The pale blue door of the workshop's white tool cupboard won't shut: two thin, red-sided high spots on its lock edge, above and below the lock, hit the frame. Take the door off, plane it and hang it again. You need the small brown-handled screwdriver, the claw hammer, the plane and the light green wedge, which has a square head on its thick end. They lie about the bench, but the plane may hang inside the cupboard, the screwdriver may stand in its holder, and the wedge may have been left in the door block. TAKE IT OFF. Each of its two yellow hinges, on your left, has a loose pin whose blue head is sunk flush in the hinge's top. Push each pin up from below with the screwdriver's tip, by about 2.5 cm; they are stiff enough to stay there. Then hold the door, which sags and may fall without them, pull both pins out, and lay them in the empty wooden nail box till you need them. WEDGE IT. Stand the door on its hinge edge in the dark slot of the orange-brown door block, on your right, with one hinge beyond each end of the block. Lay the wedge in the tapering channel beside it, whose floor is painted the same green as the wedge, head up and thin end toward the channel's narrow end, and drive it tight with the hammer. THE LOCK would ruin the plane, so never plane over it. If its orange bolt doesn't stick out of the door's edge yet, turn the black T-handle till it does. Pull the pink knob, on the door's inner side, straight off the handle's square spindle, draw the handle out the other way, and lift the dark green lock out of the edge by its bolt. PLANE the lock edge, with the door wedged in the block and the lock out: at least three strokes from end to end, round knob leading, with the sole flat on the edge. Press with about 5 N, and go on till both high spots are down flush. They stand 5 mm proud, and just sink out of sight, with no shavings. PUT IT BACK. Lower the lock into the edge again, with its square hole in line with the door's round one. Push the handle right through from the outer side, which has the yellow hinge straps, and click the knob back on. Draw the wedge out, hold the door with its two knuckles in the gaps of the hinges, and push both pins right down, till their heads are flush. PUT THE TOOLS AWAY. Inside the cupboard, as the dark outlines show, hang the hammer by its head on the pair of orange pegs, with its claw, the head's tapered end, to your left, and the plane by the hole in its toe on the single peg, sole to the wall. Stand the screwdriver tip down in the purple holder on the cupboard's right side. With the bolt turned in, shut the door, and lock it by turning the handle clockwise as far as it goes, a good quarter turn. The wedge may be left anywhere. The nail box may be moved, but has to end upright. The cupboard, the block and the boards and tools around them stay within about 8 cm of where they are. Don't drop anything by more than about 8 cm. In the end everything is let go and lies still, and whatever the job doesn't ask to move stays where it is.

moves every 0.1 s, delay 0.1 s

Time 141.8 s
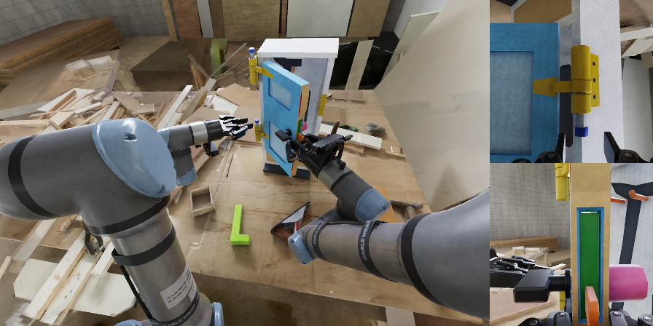C548 R524610377453499588588500547026 L494618407587521545454500589040

L524506511
L518504508
L512503505
L507502502500500500460
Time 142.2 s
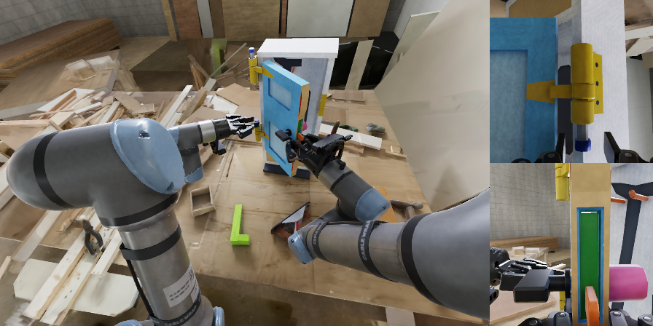C548 R524610377453499588588500547026 L499619410587521545454500589040

L504501501500500500460
L502500500500500500460
hold
L501500500500501500471
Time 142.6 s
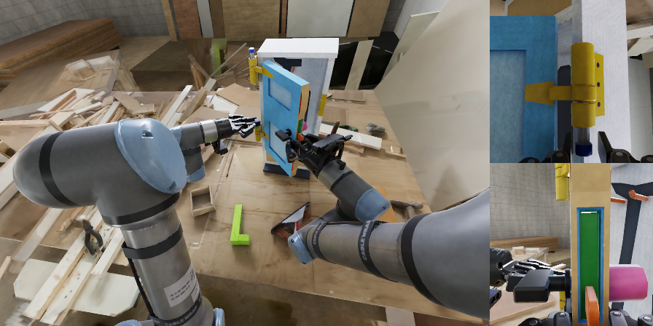C548 R524610377453499588588500547026 L501620410587521545454500589022

L500500500500500500485
L500500500500500500485
L500500500500500500485
hold
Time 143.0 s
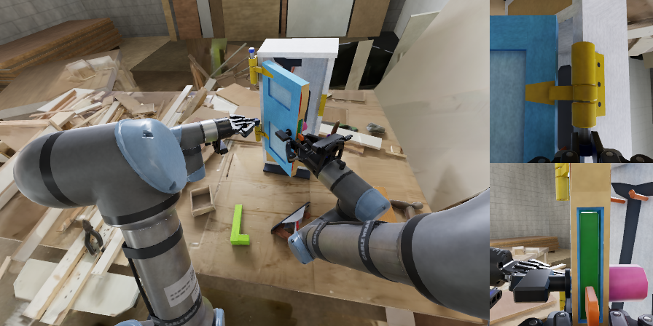C548 R524610377453499588588500547026 L501620410587521545454500589015

L500495500
L500490500
L500480500
L500470499
L500461499
L499458499
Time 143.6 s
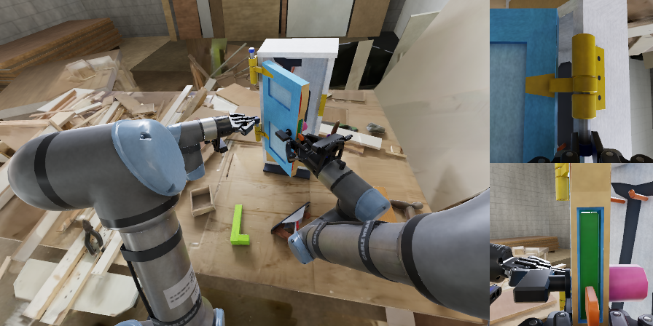C548 R524610377453499588588500547026 L501616410587521545454501589015

L499462499
L499467500
L499476500
L499484500
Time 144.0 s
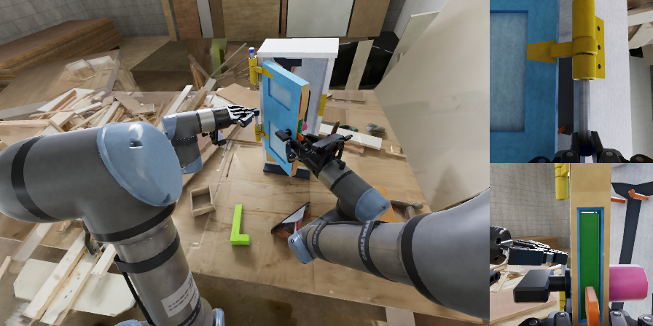C548 R524610377453499588588500547026 L501608410587521545454501589015

L489489495
L478491490
L459495479501503504490
L443500470502506507490
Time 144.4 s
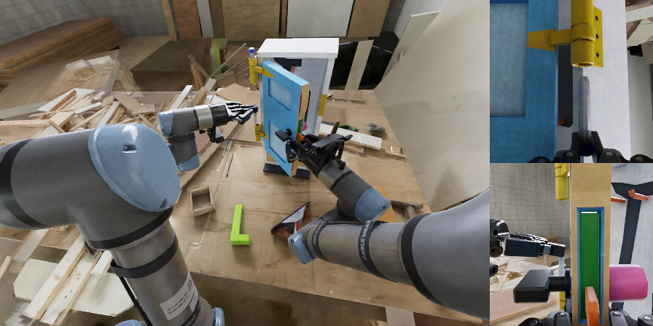C548 R524610377453499588588500547026 L499605409587521545454500589015

L441510468503510514490
L449516466504512516490
L452527464506517523490
L464526467505516521490
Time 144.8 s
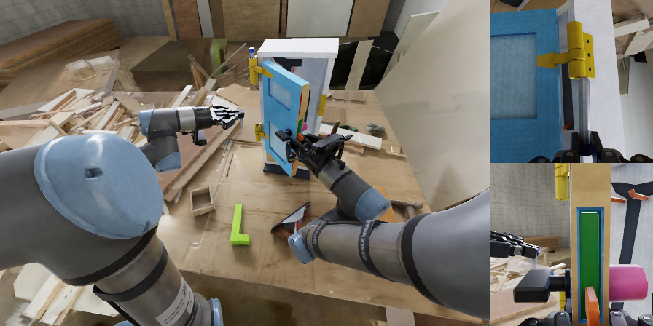C548 R524610377453499588588500547026 L486606403587528540460495591015

L461538461507522529490
L457546456509528536490
L452555450510533542490
L448560447511536546490
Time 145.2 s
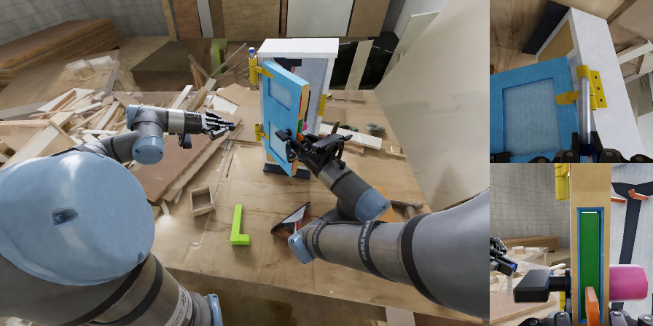C548 R524610377453499588588500547026 L477615396584547528477482596015

L446562445511538548490
L443563446511538549490
L443563447511538550490
L442563449511538550490
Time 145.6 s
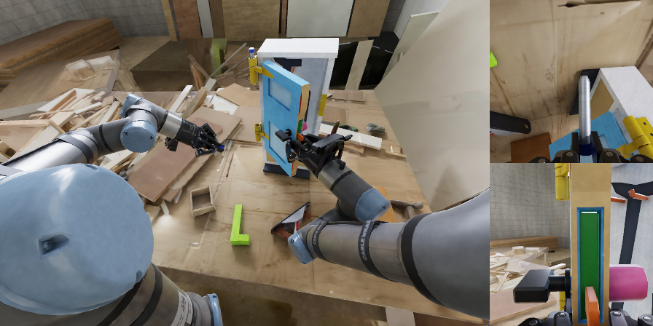C548 R524610377453499588588500547026 L465630383565575511516472595015

L441564449511538551490
L441564451512537551490
L440563451512537551490
L441563452512537551490
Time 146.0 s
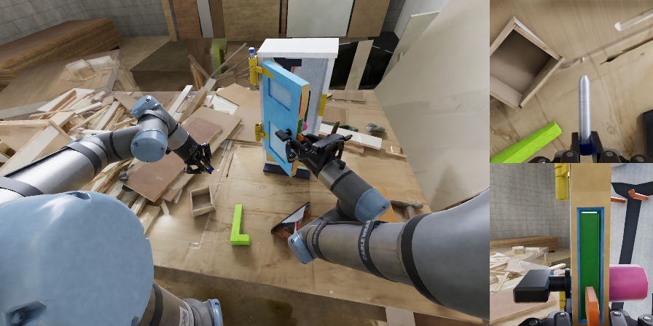C548 R524610377453499588588500547026 L451646371531595503555479581015

L448554458510533545490
L455546463509528539490
L469531474506519527490
L480519483504512517490
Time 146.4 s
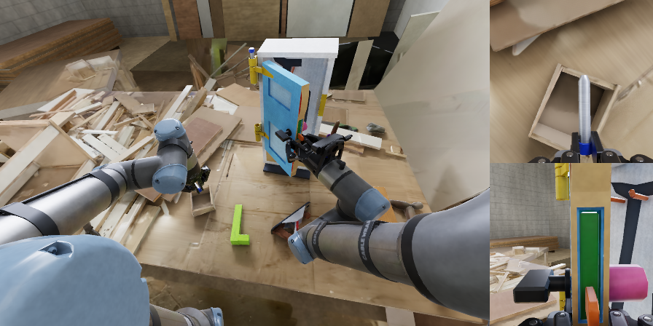C548 R524610377453499588588500547026 L438661360494599508580499561015

L489509491502506509490
L495504495501503504490
L498501498
L499500499
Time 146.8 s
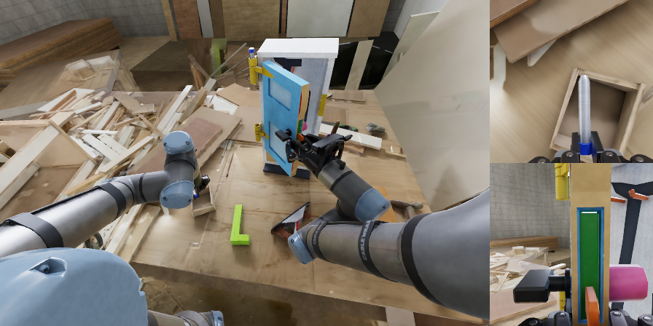C548 R524610377453499588588500547026 L435664357485598512584507554015

hold
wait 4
L500508500
L501516500
L501523500
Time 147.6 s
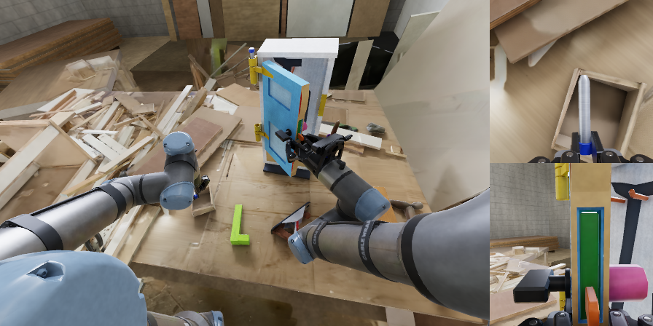C548 R524610377453499588588500547026 L435664357484598512584507554015

L501528499
L501523499
L501517499
L501513499
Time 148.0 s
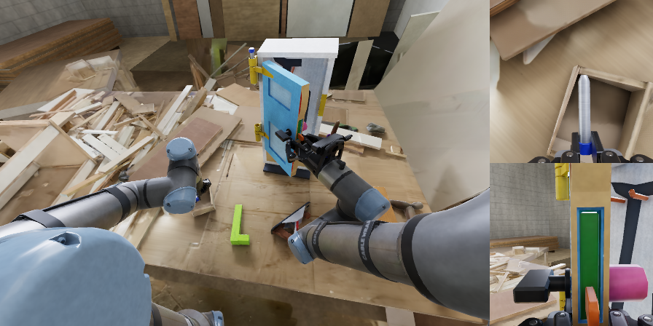C548 R524610377453499588588500547026 L435670357484598512584507554015

L501512500
L500516500
L500521500
L500524500
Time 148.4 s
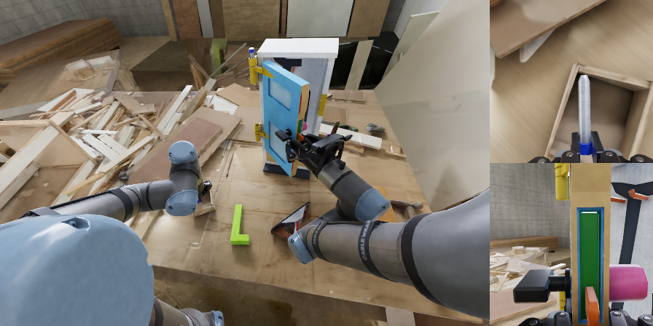C548 R524610377453499588588500547026 L435673357484598512584507554015

L500527500
L500525499
L500522499
L500516499
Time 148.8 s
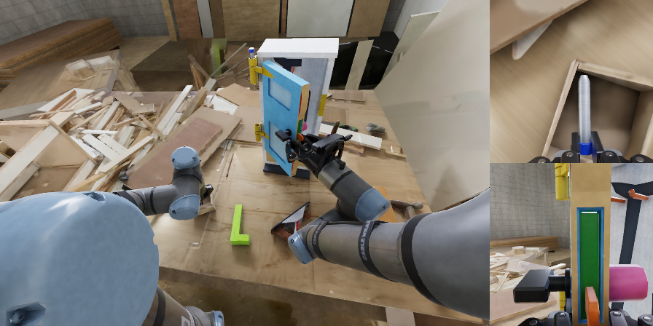C548 R524610377453499588588500547026 L435678357484598512584507554015

L500510500
L500506500
L500503500
L500502500
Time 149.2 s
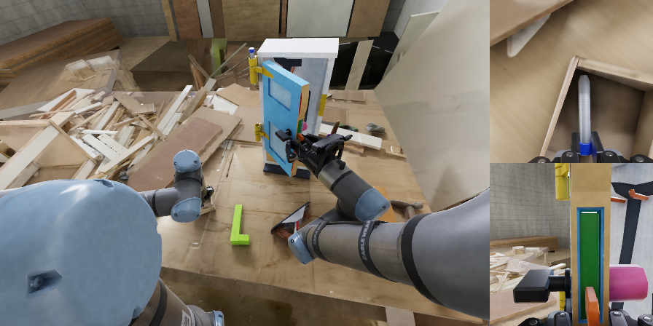C548 R524610377453499588588500547026 L435681357484598512584507554015

hold
hold
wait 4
L500500500500500500514
L500500500500501500507
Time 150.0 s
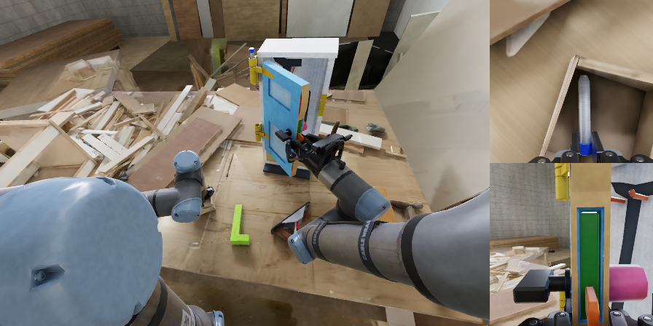C548 R524610377453499588588500547026 L435682357484598512584507554015

L500500500500501500507
L500500500500500500507
L500491500500500500505
L500481500
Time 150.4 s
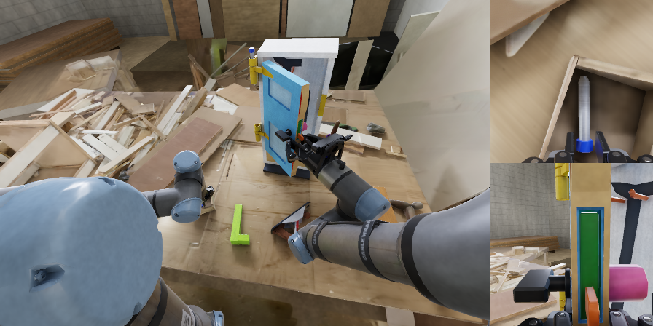C548 R524610377453499588588500547026 L435682357484598512584507554023

L500463500
L500446501
L506434506499495494518
L512426510498491488518
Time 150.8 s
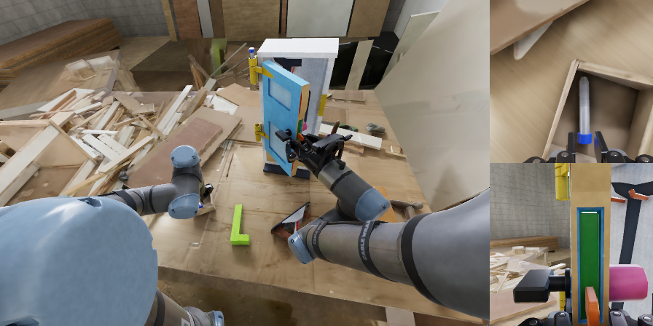C548 R524610377453499588588500547026 L435675357484598511584507554022

L521421518495484478518
L528418524493478471518
L533416528492474465507
L536414531491471461500
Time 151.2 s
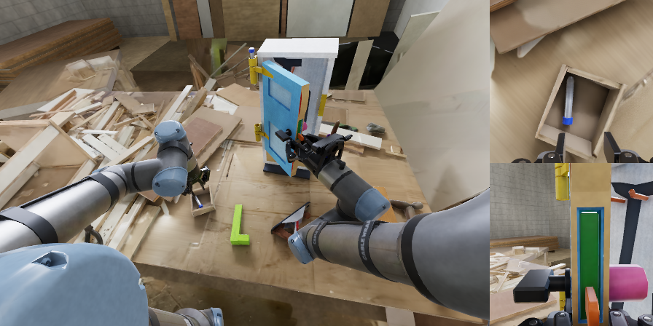C548 R524610377453499588588500547026 L439657361499600507578497563040

L538413533491470460500
L539412534490469459500
L539412535490469458500
L539412536490469458500
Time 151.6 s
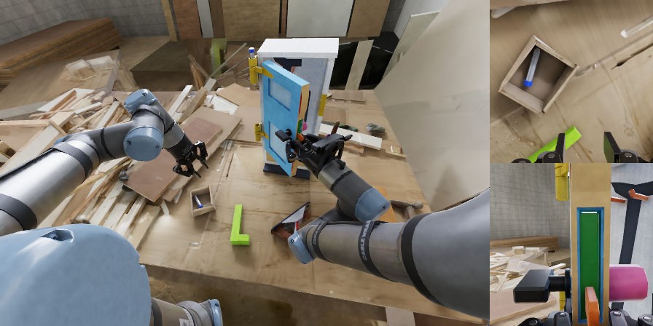C548 R524610377453499588588500547026 L448637368530595504556479580040

L538412536490469458500
L538412537489469458500
L537412537489469458500
L537412537489469458500
